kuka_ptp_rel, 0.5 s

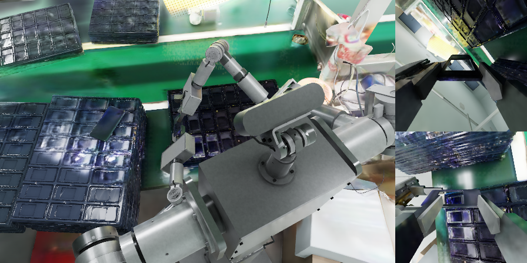R joints 150 -99 -110 -59 42 104 -26, 493 10 198, -3 48 -88, 86 -43 -26, 48. L joints -85 -81 165 -107 68 54 62, 437 46 169, 87 -42 -26, 11 68 -73, 51. Camera -147 253 1211, 46 -23 -86, -45 -89 0

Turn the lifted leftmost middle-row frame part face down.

R: PTP_REL {A1 0.42, A2 0.14, A3 0.06, A4 1.12, A5 0.08, A6 -0.30, A7 -0.63}
R: GRIP(60.4)
L: PTP_REL {A1 -0.19, A2 0.02, A3 0.26, A4 -0.05, A5 0.05, A6 0.34, A7 37.50}
L: GRIP(39.6)
